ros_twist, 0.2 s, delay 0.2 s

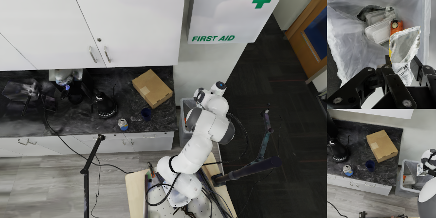R 477 -396 99, 8 5 -100, 35 93 7, 34. Camera -60 96 1356, 43 -11 -90, -25 -97 0

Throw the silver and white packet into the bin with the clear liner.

twist: {linear: {x: 0.000, y: 0.000, z: 0.000}, angular: {x: 0.02, y: 0.01, z: 0.00}}
gripper: {position: 0.000}
